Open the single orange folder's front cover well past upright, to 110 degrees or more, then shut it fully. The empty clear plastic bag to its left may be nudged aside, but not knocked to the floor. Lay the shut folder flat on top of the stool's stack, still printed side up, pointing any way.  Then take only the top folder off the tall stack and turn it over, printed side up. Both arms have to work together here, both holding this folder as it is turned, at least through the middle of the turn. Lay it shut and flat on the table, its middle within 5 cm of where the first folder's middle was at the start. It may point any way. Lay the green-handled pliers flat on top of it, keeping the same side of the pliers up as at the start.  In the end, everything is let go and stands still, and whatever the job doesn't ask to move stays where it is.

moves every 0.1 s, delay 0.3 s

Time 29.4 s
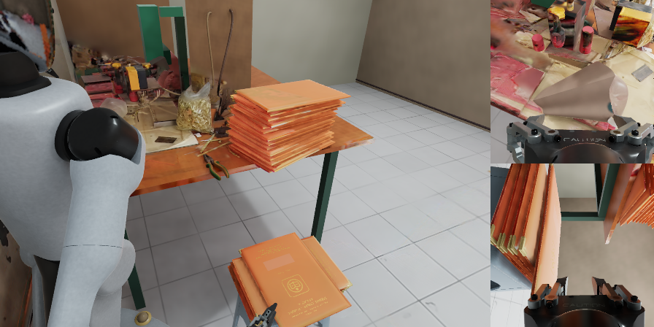C532 R526700380557501582500400501037e442620299 L327587528542581540572497431101e302495413

R504448533498495501500
R503450534498494500500
R503449534498495500500
R503449533497495501500
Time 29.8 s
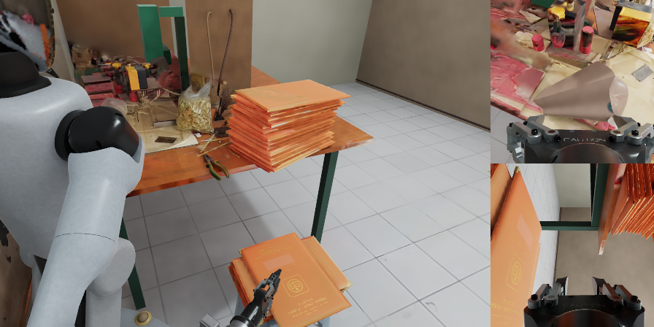C532 R528682391553505585502400505037e443608292 L327587528542581540572497431101e302495413

R502449534497495501500
R502450534498495500500
R502451535498494500500
R502452535497494500500
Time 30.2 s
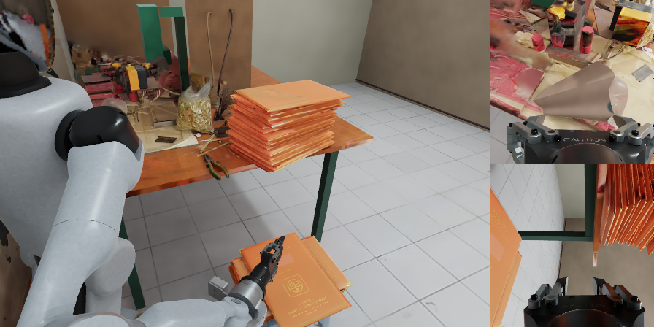C532 R531661405547511588504401510037e449595288 L327587528542581540572497431101e302495413

R501451535497494500500
R501452535497495501500
R502452535497495501500
R501452536497494500500
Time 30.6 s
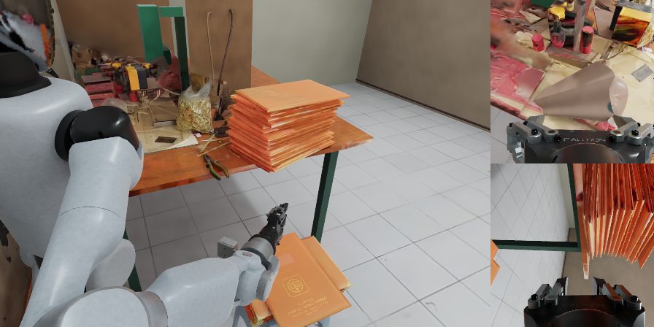C532 R533645417541514590504401514037e455588287 L327587528542581540572497431101e302495413

R501453536497494500500
R501453536498495500500
R502453535498495500500
R502453536497495500500
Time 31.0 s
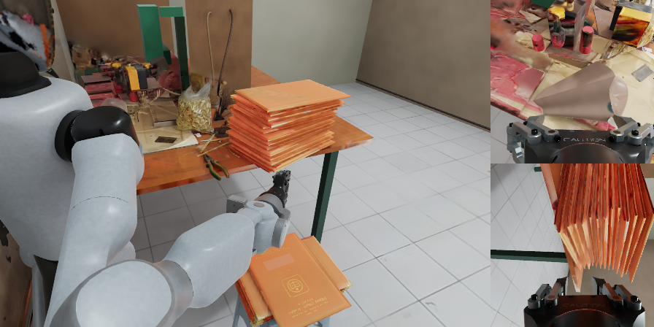C532 R534626431535520592506402519037e464583289 L327587528542581540572497431101e302495413

R503452537497495499500
R502452537498495499500
R505453536498495500500
R505454536497495500500
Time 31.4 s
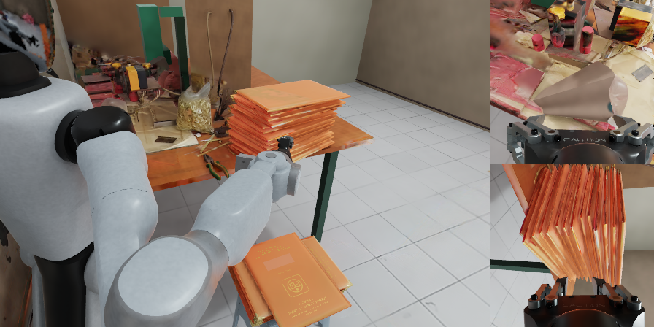C532 R535609446528525593507403524037e478581294 L327587528542581540572497431101e302495413

R506457532498496500500
R505461529499497500500
R505478516
R502491505
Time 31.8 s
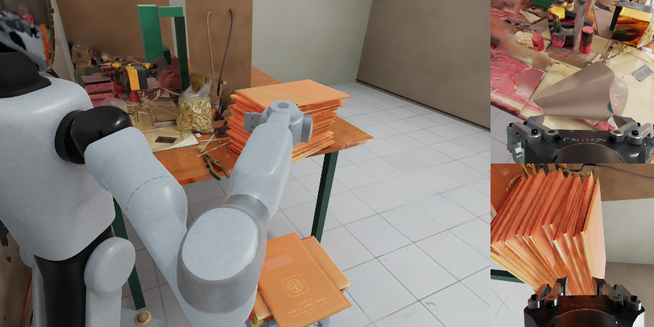C532 R536589462519530593506405530037e495580305 L327587528542581540572497431101e302495413

R502500500
hold
hold
R488506497500496500495
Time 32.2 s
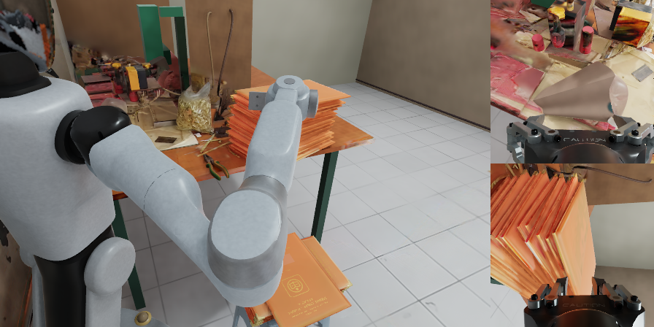C532 R537584466518531593505405530037e500580310 L327587528542581540572497431101e302495413

R474513494500491500495
R479513495500493500500
R479514498500494500493
R472517499501492500494
R476517499500493501495
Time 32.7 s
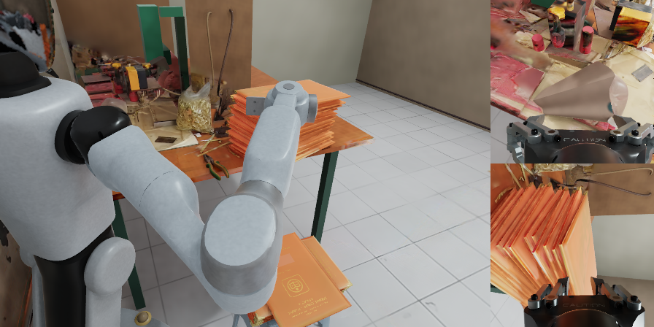C532 R531586465512530595503405530034e499580309 L327587528542581540572497431101e302495413

R487513508499496501500
R493510518
R496507521
R498504519
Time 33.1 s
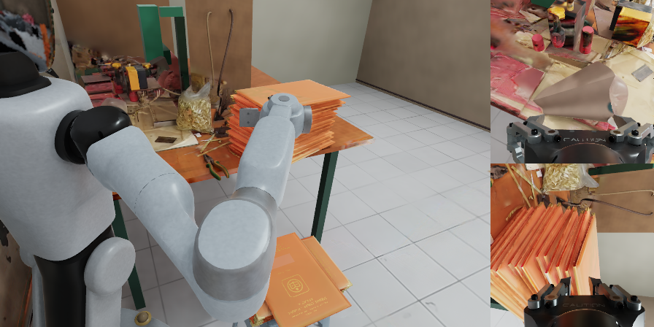C532 R523591465503529596501404529027e497580308 L327587528542581540572497431101e302495413

R500502511500499500473
R500501503500499500473
R502500500501500500484
R501500500500500500486
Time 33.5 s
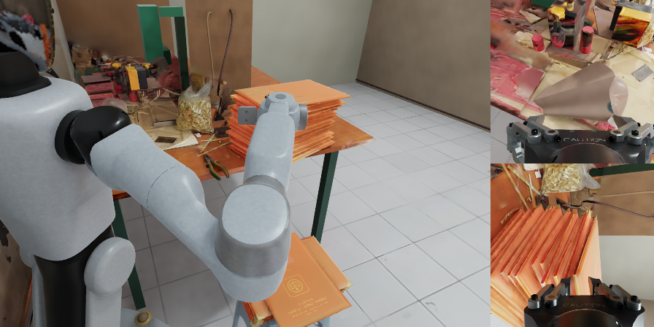C532 R521593473502530595501405530022e502578313 L327587528542581540572497431101e302495413

R501500500500500500486
R501500500500500500486
R495499492
R491499485
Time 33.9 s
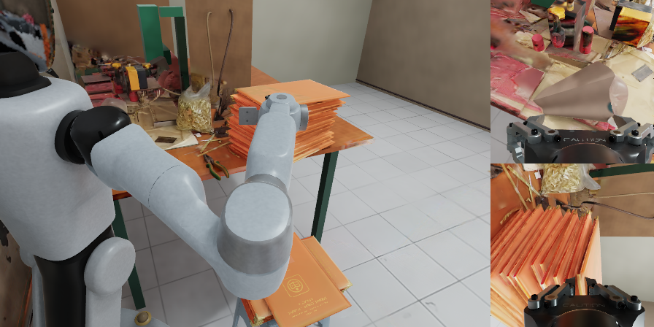C532 R521593473501530596501404530015e503578313 L327587528542581540572497431101e302495413

R489499484
R492498492
R493498493
R493498492
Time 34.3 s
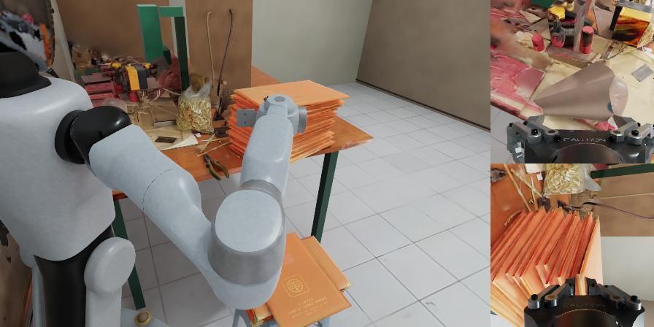C532 R520594469502530595501405530015e500579310 L327587528542581540572497431101e302495413

R494498492
R495498494
R495498495
R495498495
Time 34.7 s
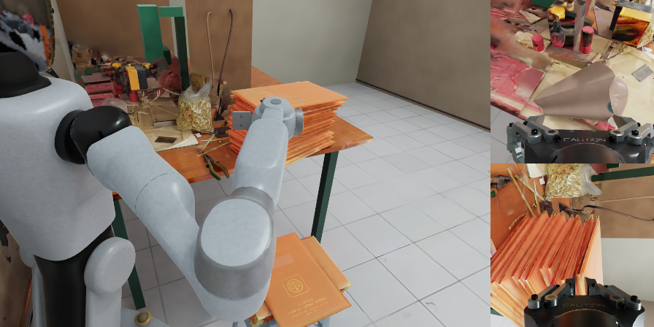C532 R517594466502530595501405530015e497580307 L327587528542581540572497431101e302495413

R495498495
R495498495
R496498497
R498498499
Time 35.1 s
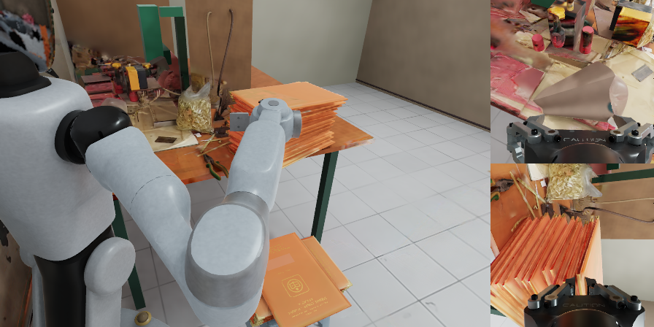C532 R516594464502530595501405530014e494581305 L327587528542581540572497431101e302495413

R498498500
R498498500
R498498500
R499498500
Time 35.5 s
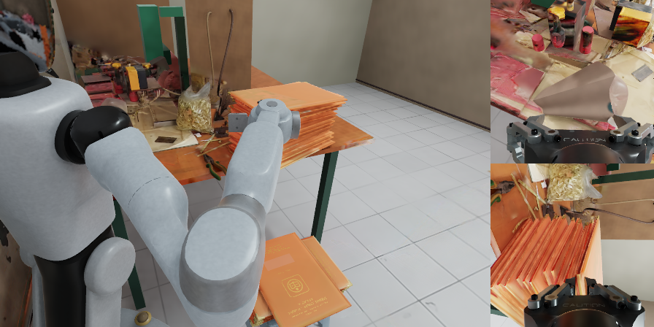C532 R515593463502530595501405530014e493581304 L327587528542581540572497431101e302495413

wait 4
R500500500500500500524
R500500500500500500524
R500500500500500500520
R500501500500500500506
hold
hold
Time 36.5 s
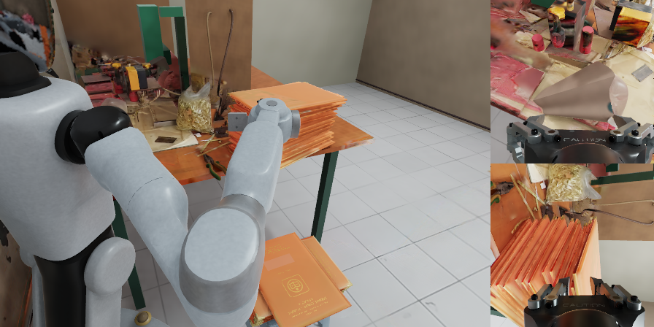C532 R515593463501529596501404529034e493581304 L327587528542581540572497431101e302495413

hold
R500503501504503499500 L509493508505504501500
R500503501508505499500 L517486517511508502500
R497506500509505500500 L523481520513511503492
R498505501509506500500 L524481520513511503492
R497504501505504500500 L517486515509507502494
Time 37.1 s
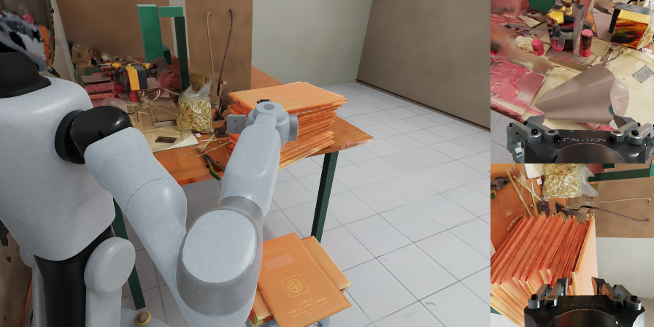C532 R516593463505525597500403525037e492582303 L329585530542580543570502428101e302495413

R496503501506503500500 L516488514509507502494
R500502501509505499500 L520484519513510503495
R499506500505503501500 L516488513509507502500
R498505504505503501505 L518487510509508502495
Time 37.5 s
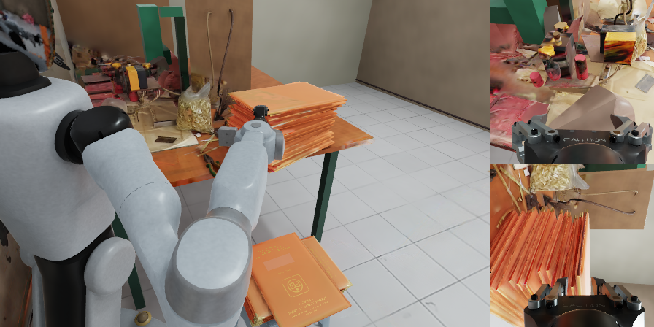C532 R515594463512514598500401514037e489583301 L337578537546574550559516421093e301495414

R501502508508505499505 L524482512513511503495
R500504517505503500500 L529480510515512503492
R502503525 L530481506515512503495
R503500517500500500488 L532482499515512503493
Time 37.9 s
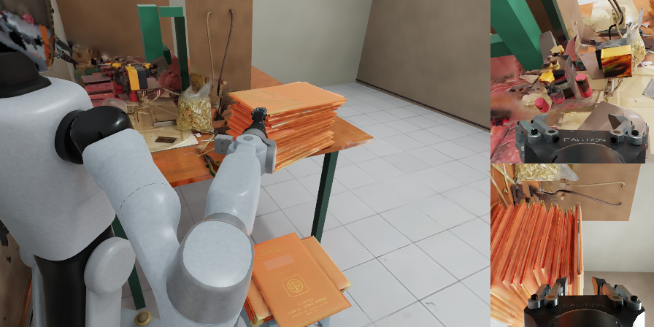C532 R516594464518503598500400503039e490583302 L345572543550567555548532418087e300496415

R502500505500500500488 L533481495515512503495
R502501500500500500492 L521489494508507502500
R501501500500500500468 L520490491508507502495
R501501500500500500469 L526485489512509502495
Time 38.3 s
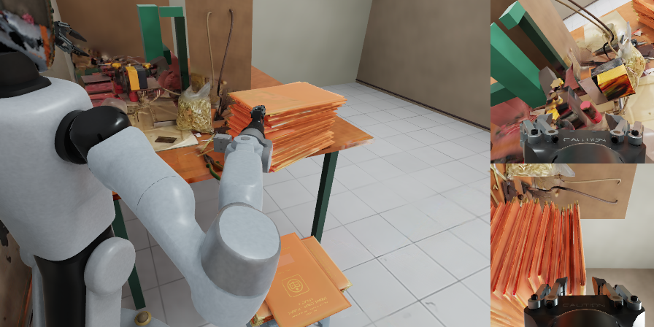C532 R516595471519500598500400500035e497583308 L357564545557556560532552421079e299497414

R501500500500500500481 L523489489509507501500
R500489501500499500485 L522490487508507502495
R499476501501499500485 L526487484511509503500
R498473501502499500485 L525487484509508502500
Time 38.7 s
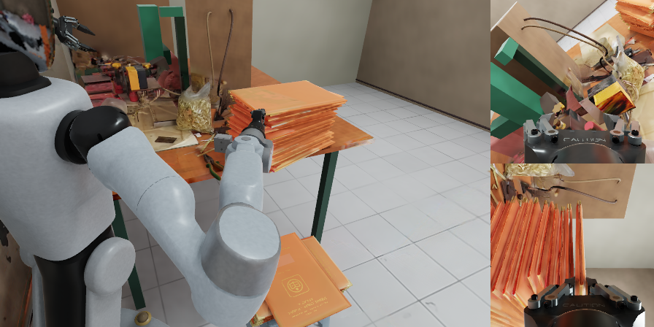C532 R516595471519500598500400500016e497583308 L366559541562549561522564426073e298497411

R494465505503496499490 L522491485508507502495
R492461508503494500490 L522489485509508502500
R493455509504494500490 L524489483509508502500
R496469506503496499490 L516492490506505501500
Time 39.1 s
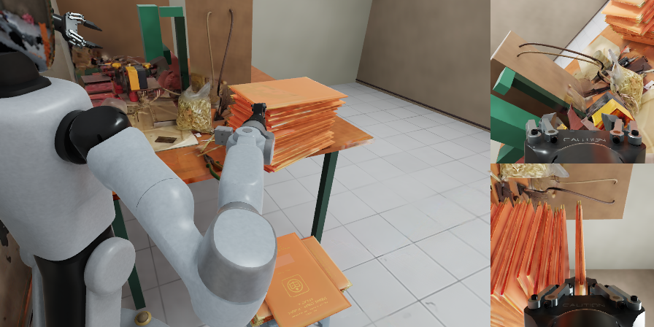C532 R515588472516501599502400501016e497584308 L376554535568542560512575435068e298496408

R493471508502494500490 L517492489506505502500
R489468513501491502490 L520489486509507502500
R487459515503489501490 L525488482510508502500
R493471509502493500490 L516494489506505501500
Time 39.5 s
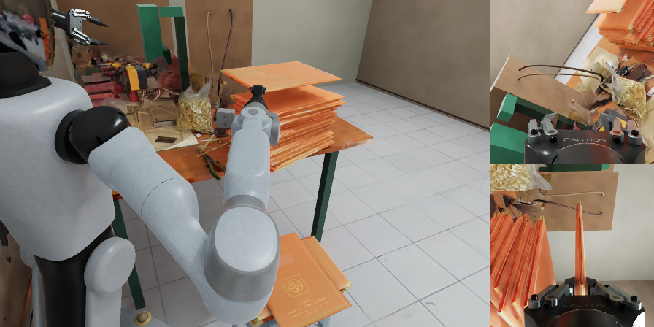C532 R512577475508500600504400500016e500585311 L383550531572538558505581442065e299496405

R493475511502492501490 L518492488507506502492
R487471515501489502490 L523488485510508502492e492505499
R486468516501488502490 L525488483510508502494e489506500
R488467516502488502490 L525488483509508502494
